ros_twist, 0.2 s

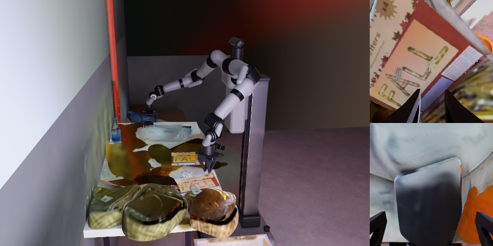R 520 -354 48, 5 0 -100, 100 8 5, 89. L 240 528 112, 0 0 -100, -68 74 0, 23. Camera 480 1865 840, -9 -93 -34, -100 10 0

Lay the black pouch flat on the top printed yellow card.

right_twist: {linear: {x: -0.001, y: 0.001, z: -0.019}, angular: {x: 0.00, y: 0.00, z: 0.00}}
right_gripper: {position: 0.090}
left_twist: {linear: {x: 0.000, y: 0.000, z: 0.000}, angular: {x: 0.00, y: 0.00, z: 0.00}}
left_gripper: {position: 0.025}
